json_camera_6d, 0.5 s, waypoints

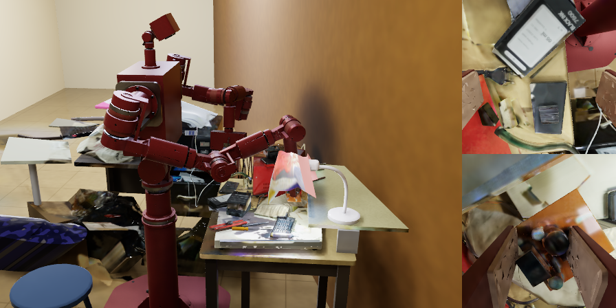R 239 138 1831, 15 86 48, -51 49 -71, 32. L -13 48 2023, -3 97 22, -96 -9 25, 74. Camera 890, 0 -94 -34
{"right": {"position": [0.239, 0.138, 1.831], "rotation": [0.847, 0.140, -0.512, -0.509, 0.487, -0.709], "gripper": 0.032}, "left": {"position": [-0.013, 0.048, 2.023], "rotation": [-0.265, 0.208, -0.942, -0.964, -0.087, 0.252], "gripper": 0.074}}

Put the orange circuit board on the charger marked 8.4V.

{"right": {"position": [0.126, 0.119, 1.839], "rotation": [0.973, -0.145, -0.180, -0.092, 0.472, -0.877], "gripper": 0.000}, "left": {"position": [-0.015, 0.046, 2.029], "rotation": [-0.269, 0.213, -0.939, -0.963, -0.090, 0.256], "gripper": 0.074}}
